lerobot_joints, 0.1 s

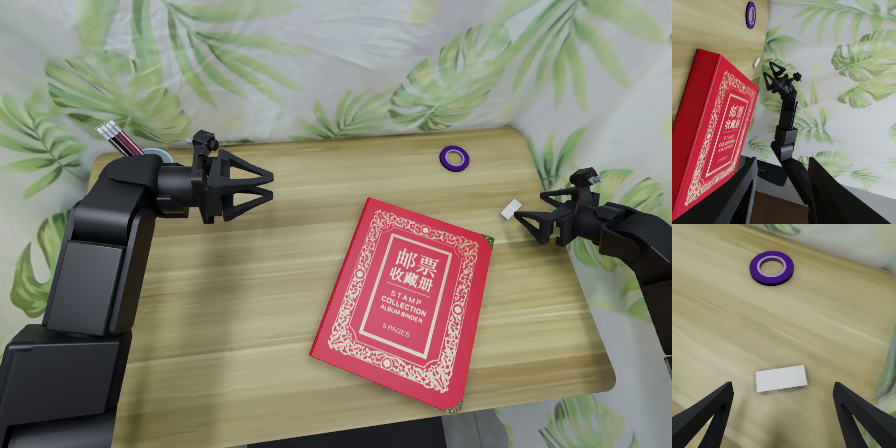R joints -18 43 9 -68 -41 37 38, 499 -399 59, 65 36 -67, 48 -88 -1, 78. L joints 38 -26 -23 75 118 27 -77, 503 124 210, 2 -99 -16, 21 -16 97, 39. Camera 285 61 620, 35 -8 -93, -10 -99 5
{"right_j1.pos": -18.1, "right_j2.pos": 43.0, "right_j3.pos": 8.8, "right_j4.pos": -68.3, "right_j5.pos": -41.3, "right_j6.pos": 37.0, "right_j7.pos": 38.2, "right_grip.pos": 78, "left_j1.pos": 37.8, "left_j2.pos": -26.2, "left_j3.pos": -22.7, "left_j4.pos": 75.4, "left_j5.pos": 118.3, "left_j6.pos": 27.4, "left_j7.pos": -77.0, "left_grip.pos": 39}

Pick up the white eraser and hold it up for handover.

{"right_j1.pos": -18.6, "right_j2.pos": 42.9, "right_j3.pos": 9.1, "right_j4.pos": -68.3, "right_j5.pos": -41.1, "right_j6.pos": 36.9, "right_j7.pos": 38.3, "right_grip.pos": 78, "left_j1.pos": 37.8, "left_j2.pos": -26.2, "left_j3.pos": -22.7, "left_j4.pos": 75.4, "left_j5.pos": 118.3, "left_j6.pos": 27.4, "left_j7.pos": -77.0, "left_grip.pos": 38}
